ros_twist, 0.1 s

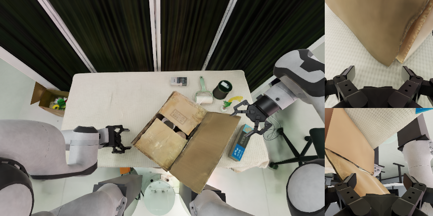R 346 -324 247, -53 62 -58, -77 -64 0, 85. L 297 179 48, 17 -68 -71, -97 -23 -1, 85. Camera 178 -16 864, 36 3 -93, 6 -100 -1

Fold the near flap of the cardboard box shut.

right_twist: {linear: {x: 0.069, y: 0.100, z: 0.070}, angular: {x: -0.23, y: -0.16, z: 0.02}}
right_gripper: {position: 0.085}
left_twist: {linear: {x: 0.000, y: 0.000, z: 0.000}, angular: {x: 0.00, y: 0.00, z: 0.00}}
left_gripper: {position: 0.085}
